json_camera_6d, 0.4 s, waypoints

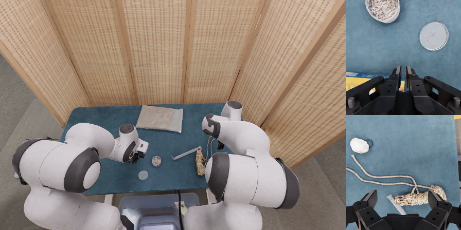R 280 164 1065, -3 65 76, -16 75 -65, 85. L -228 275 1099, -2 64 77, -21 75 -63, 10. Camera 1098, 2 -64 -77
{"right": {"position": [0.280, 0.164, 1.065], "rotation": [0.986, 0.142, -0.088, -0.165, 0.745, -0.646], "gripper": 0.085}, "left": {"position": [-0.228, 0.275, 1.099], "rotation": [0.977, 0.176, -0.124, -0.215, 0.748, -0.628], "gripper": 0.010}}

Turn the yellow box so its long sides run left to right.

{"right": {"position": [0.311, 0.157, 1.121], "rotation": [0.991, 0.122, -0.064, -0.134, 0.749, -0.649], "gripper": 0.085}, "left": {"position": [-0.254, 0.240, 1.125], "rotation": [0.996, -0.058, 0.073, 0.091, 0.766, -0.637], "gripper": 0.010}}
